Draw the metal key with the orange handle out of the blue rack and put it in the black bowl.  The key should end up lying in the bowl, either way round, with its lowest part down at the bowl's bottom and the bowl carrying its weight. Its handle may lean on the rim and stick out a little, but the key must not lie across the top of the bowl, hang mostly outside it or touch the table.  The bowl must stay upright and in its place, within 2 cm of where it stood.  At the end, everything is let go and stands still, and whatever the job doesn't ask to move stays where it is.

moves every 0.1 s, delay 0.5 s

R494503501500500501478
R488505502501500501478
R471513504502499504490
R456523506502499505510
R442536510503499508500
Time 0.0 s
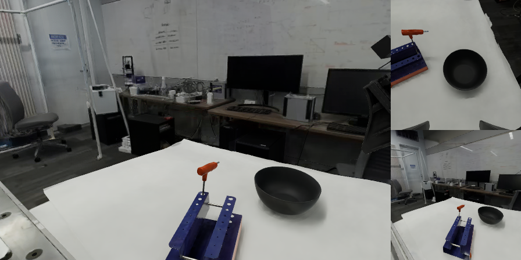C518 R583545354451568555574499567074

R436545514503499509500
R432548518505500512500
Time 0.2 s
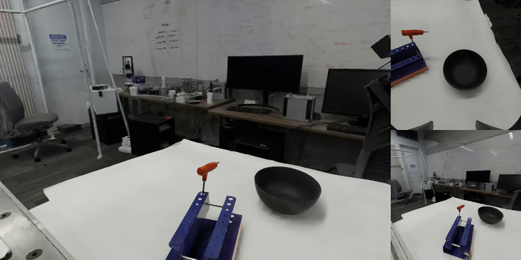C518 R583545354450567555574499568042

R430543520507499516500
R428538522510499520500
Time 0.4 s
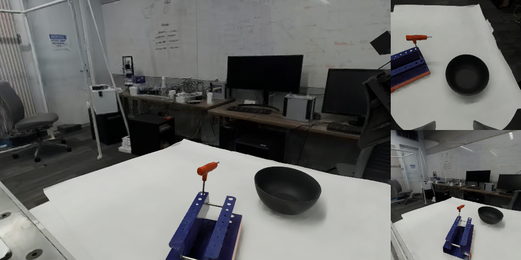C518 R577544354445562556572500570052

R427534522511498523500
R429532523512497524500
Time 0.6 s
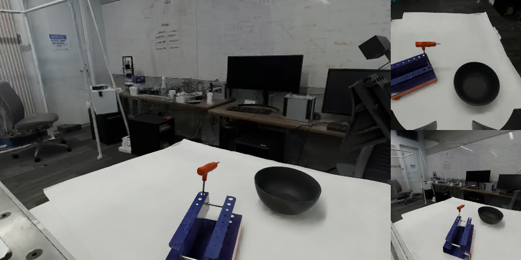C518 R568549354441559556570501572052

R431530522512497525500
R438526520511496524500
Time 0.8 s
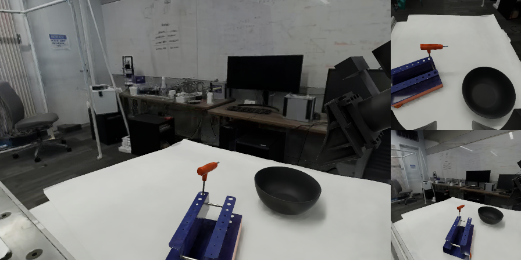C518 R558556356437554556568503573052

R444523516510496522500
R455519512508496519500
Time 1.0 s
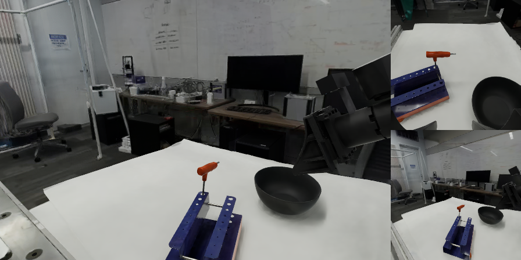C518 R547561359431545557566506575052

R462517508506496515500
R472514504504496511500
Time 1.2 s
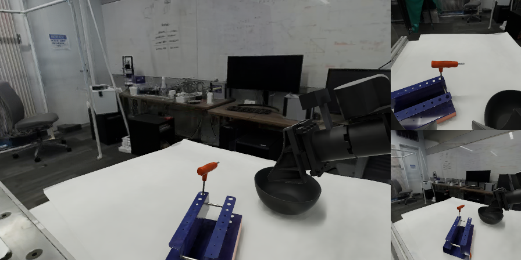C518 R537566363426534558564508577052

R478510501502496508500
R484505498501497505500
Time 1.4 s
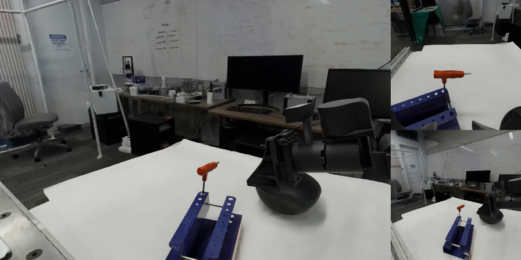C518 R528570367422523559562510578052

R488505497500497503500
R491510496498498501500
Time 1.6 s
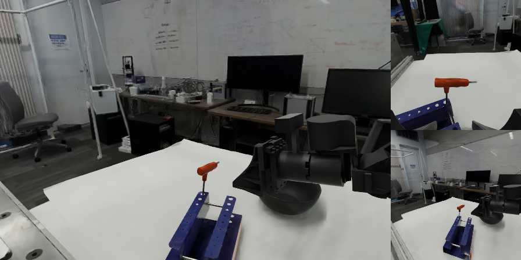C518 R523573369421514559561511579052

R493515495497498500500
R494519495497498499500
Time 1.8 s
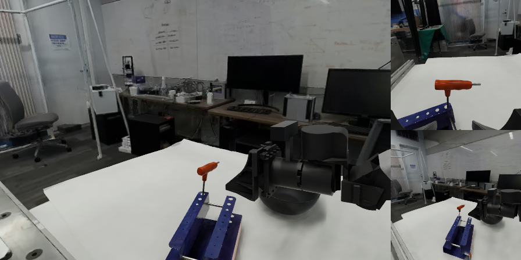C518 R520574370420510559560512579052

R494519495497498498500
R495519495497498498500
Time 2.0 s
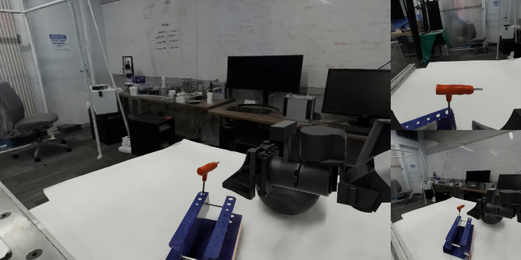C518 R519571371419506559559512580052

R497514496497498498500
R499506498
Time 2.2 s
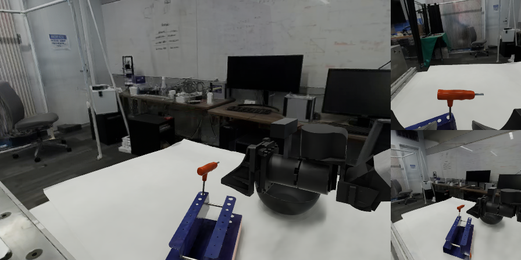C518 R519571371419505559559512580052

hold
hold
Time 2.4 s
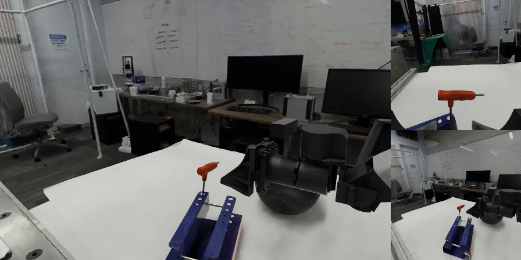C518 R518572371419505558558513580052

hold
hold
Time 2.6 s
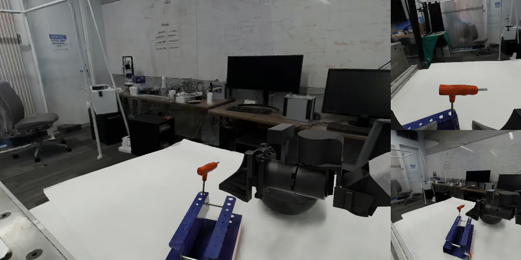C518 R517575370418507557558513581052

R498502502
R495503504500500500500
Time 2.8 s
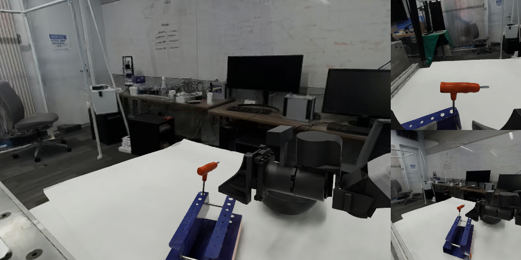C518 R517575369418507557557514581052

R488505508501499502500
R482508511502499504500
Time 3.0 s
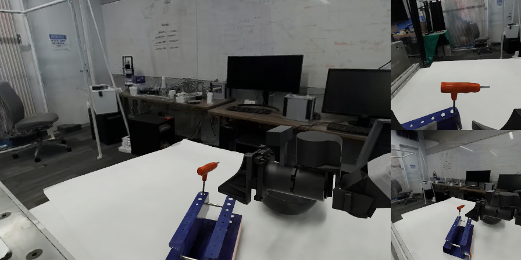C518 R517575369418507556557514581052

R480506513502499504500
R481501513502499504500
R485494511502499504500
R488490510502500504500
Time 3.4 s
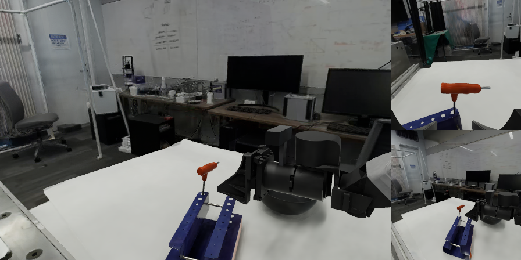C518 R516575370418507556557514581052

R490493508502500503500
R491497508
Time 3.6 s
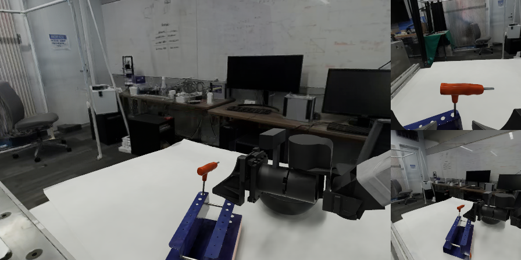C518 R512579372417507556556514582052

R494500507
R494501507
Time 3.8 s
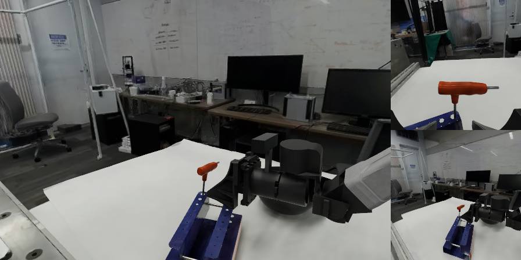C518 R509579373417505555555515582052

R494501507
R495502507
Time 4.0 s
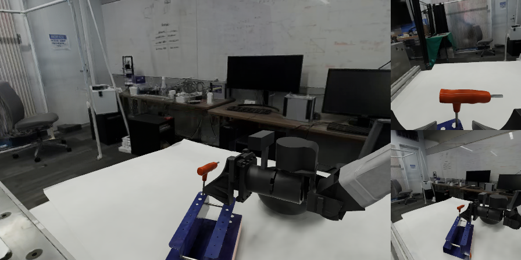C518 R508577374416503555555515583052

R497504505
R499506504
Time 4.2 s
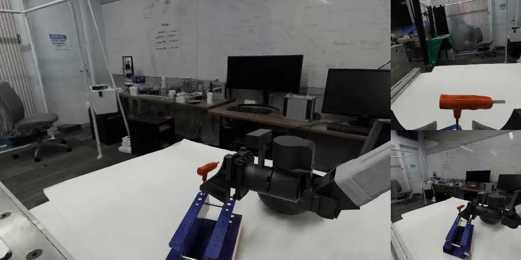C518 R506577375416502555554515583052

R499507504
R500507504
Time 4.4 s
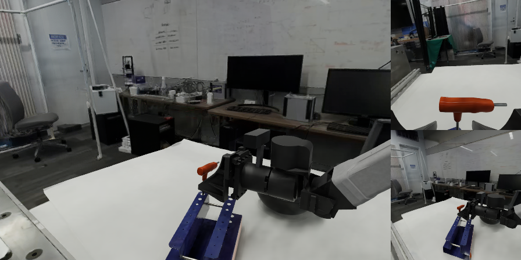C518 R505576376416501555554515583052

R501507503
R501507503
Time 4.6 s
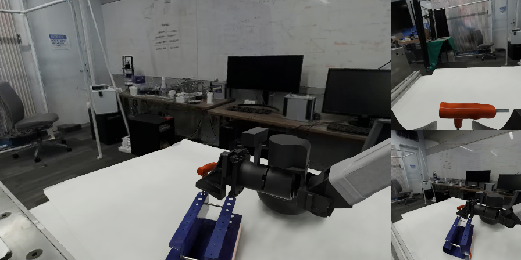C518 R504576376416500555554515583052

R501507502
R501507502
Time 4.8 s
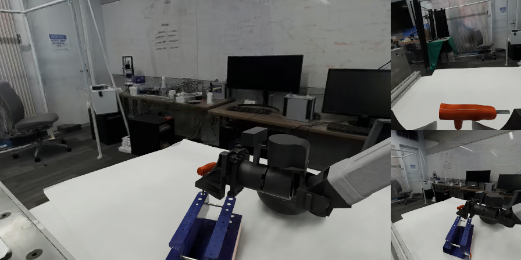C518 R504576376416500555554515583052

R501506501
R500504501
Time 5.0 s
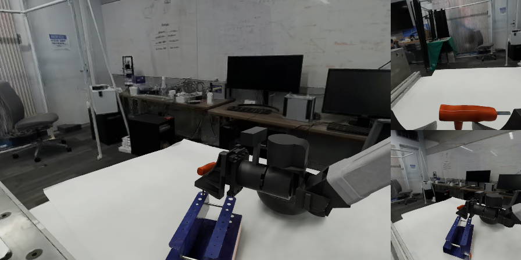C518 R504576377416500555554515583052

hold
hold
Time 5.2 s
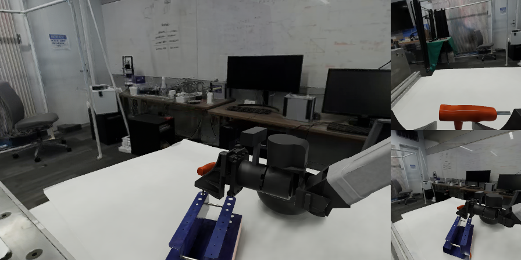C518 R504576377416500555554515583052

hold
hold
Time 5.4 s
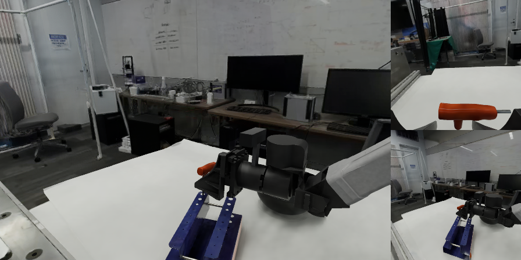C518 R504577377416502555554515583052

R500499500500500500460
R501499500500500500460
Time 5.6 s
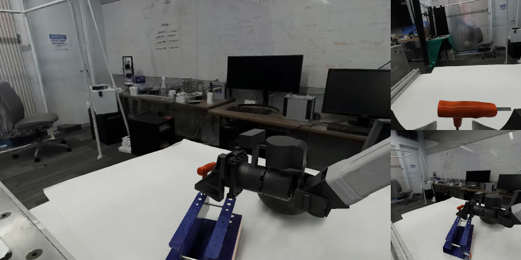C518 R504578377416503555554515583052

R501499500500500500462
R500499500500500500483
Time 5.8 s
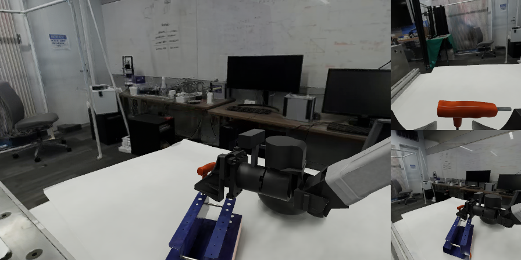C518 R504578377416503555554515583052

R500499500500500500492
R500499500500500500492
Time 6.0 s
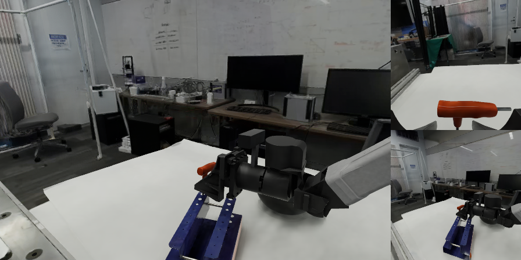C518 R504578377416503555554515583039

R500499500500500500492
hold
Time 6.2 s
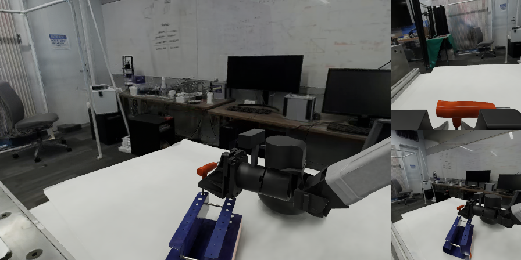C518 R504578377416503554554515583009

hold
hold
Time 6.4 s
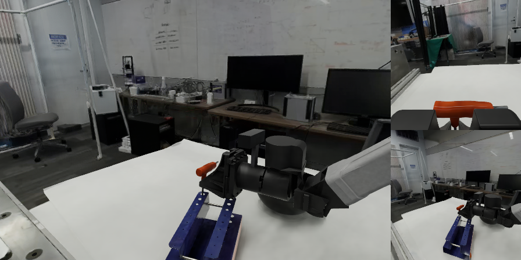C518 R504578377416503554554515583009

hold
R501495500
R501492501
R503481501
R504471502
R505458502
R507445502
R509431503502501504492
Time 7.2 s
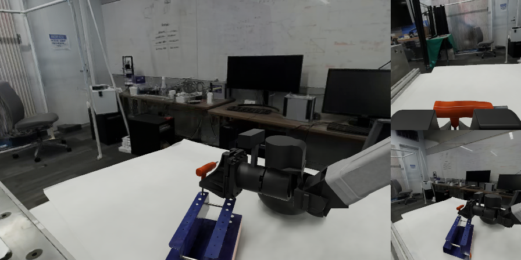C518 R504578377416503554554515583009

R509420503503501506492
R510417503504500506492
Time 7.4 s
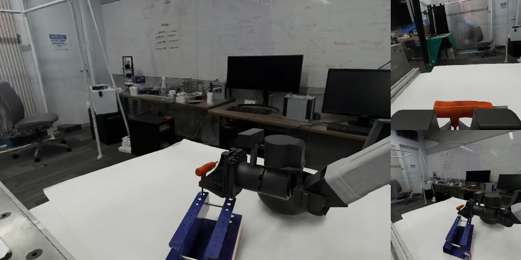C518 R503578377416505554554515583009

R512419503503500505492
R522436506499500498492
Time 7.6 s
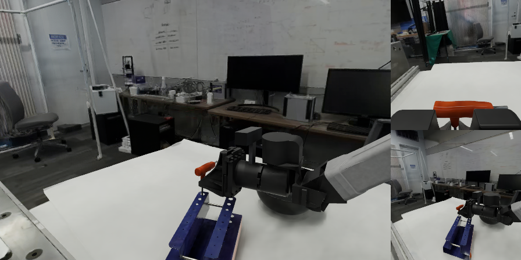C518 R503577377416508554555515582009

R532451509495501491492
R541469511492501485492
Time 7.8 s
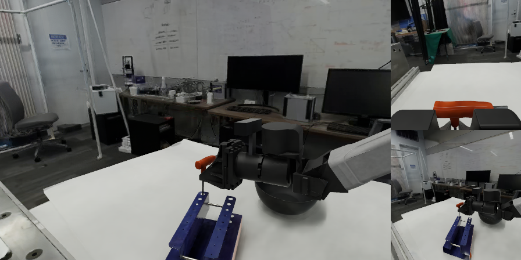C518 R504569378417508555555515582009

R545482511490501481492
R548494510489500478492
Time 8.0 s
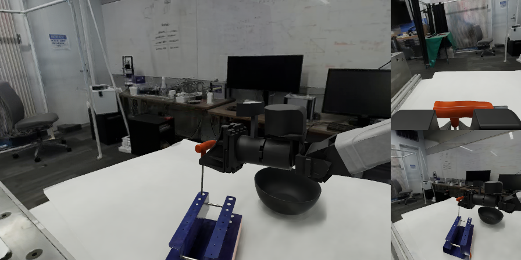C518 R504559378416505554555515582009

R549502507488499477492
R551509507488499476492
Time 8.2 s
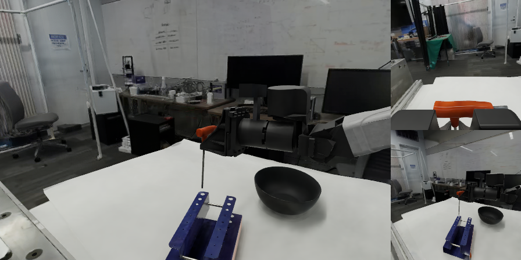C518 R506552380417508555555515582009

R552518508487498475492
R553529510487498474492
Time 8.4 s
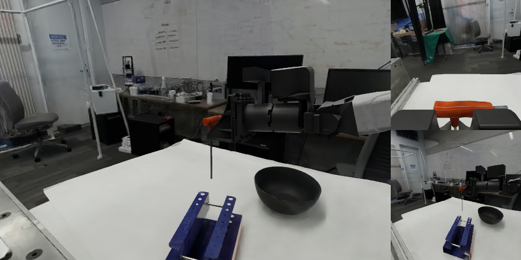C518 R512548384419517555558515580009

R553542512485498473492
R552552510484498474492
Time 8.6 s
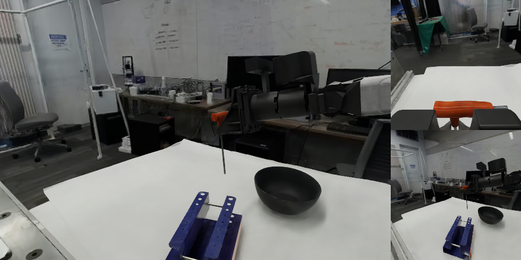C518 R518547387421528555560514579009

R549552509485498476492
R542543505488497481492
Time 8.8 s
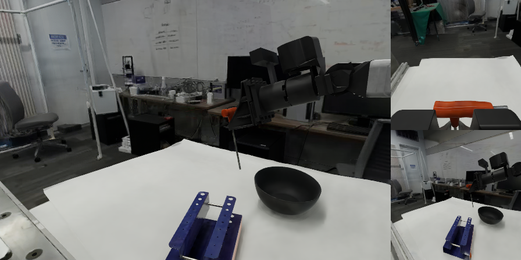C518 R526545389425538554562512578009

R533532503492497485492
R522520501495496490492
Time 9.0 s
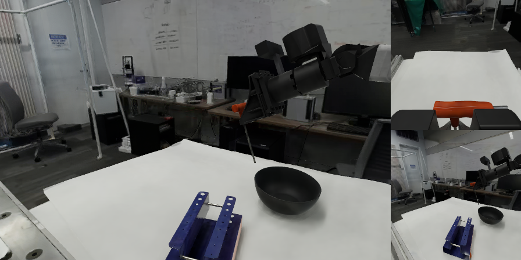C518 R533546392429547553563510577009

R514512501498497494492
R507507502500497497492
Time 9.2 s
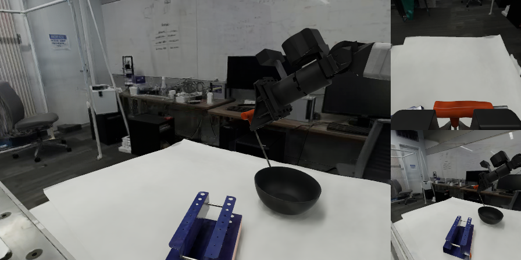C518 R541554395436560549565508575009

R504505502
R503504502
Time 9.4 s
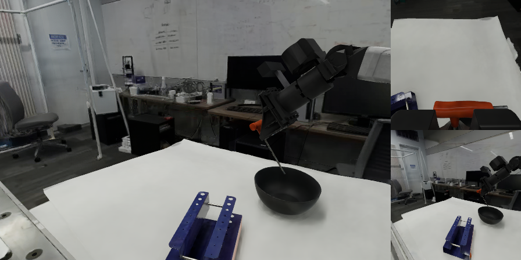C518 R547559396441568545566507575009

R503504502
R503504502
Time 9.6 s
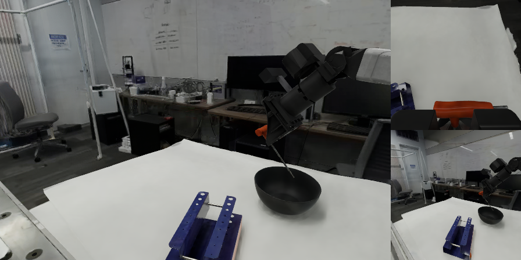C518 R550561396444571543565507575009

R503504502
R503504502
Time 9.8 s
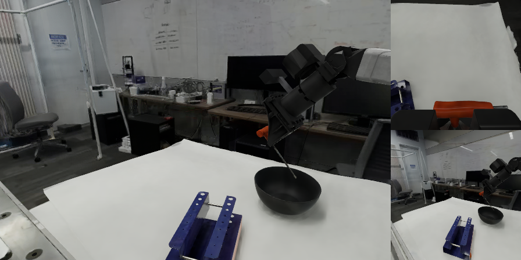C518 R550561396444571542565506576009

R502504501
R500502501
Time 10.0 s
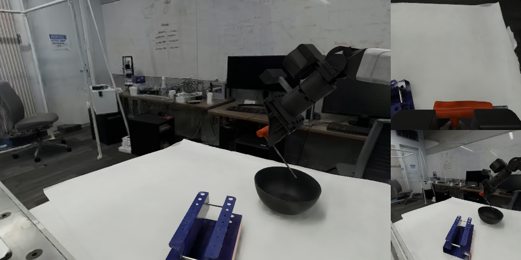C518 R550561396444571542565506576009

hold
R498498501
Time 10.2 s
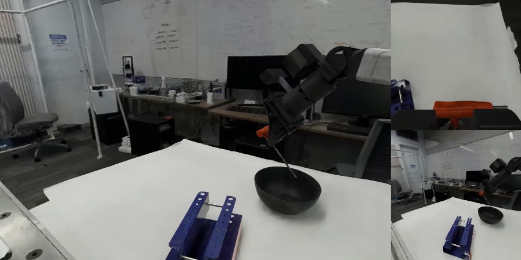C518 R550561396443571542564506577009

R498498501
R499498501
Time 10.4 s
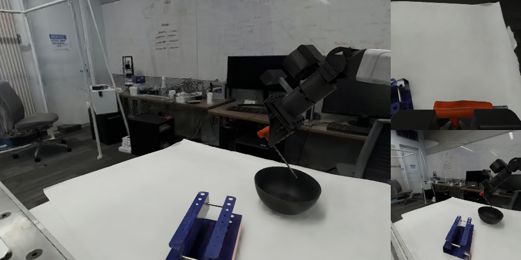C518 R551562396444572542564505577009

R499498501
R499498501
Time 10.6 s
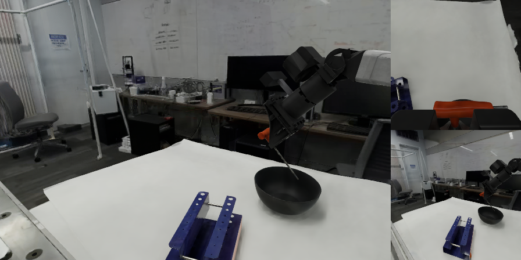C518 R551563396444572541564505577009

R499498501
R499498501
R499498501
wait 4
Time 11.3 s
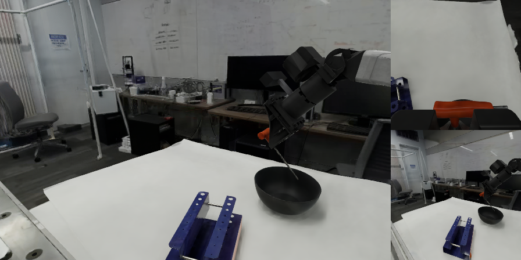C518 R551563396444572541564505577009

R500504500499500499492
R499508500
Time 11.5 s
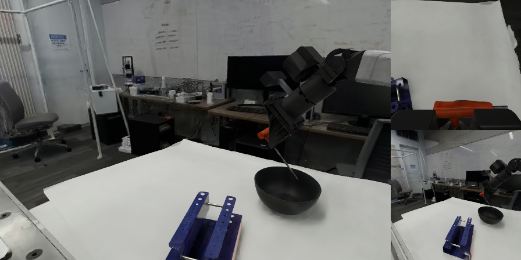C518 R551562396444571542564505577009

R499519501497500497492
R498531501495500495492
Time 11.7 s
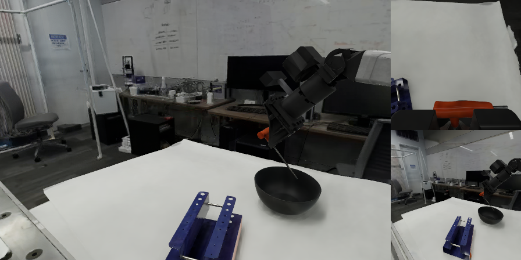C518 R551562397444571542564505577009

R498539502493500492492
R497549502491501490492
R499551502490501489492
R502543499491501489492
R504526497494501491492
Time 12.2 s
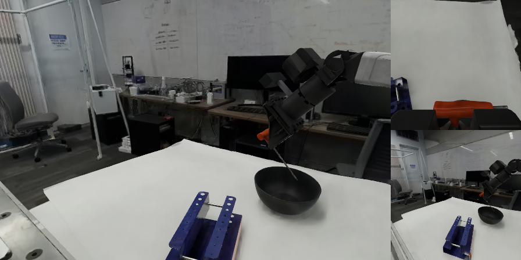C518 R551564396444572541564505577009

R503517497496501492492
R503515497497501493492
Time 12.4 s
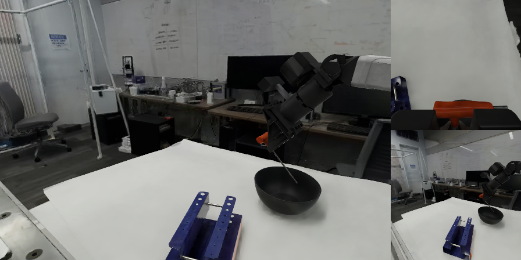C518 R550570398446575539564506577009

R502517498497501493492
R503520496496501493492
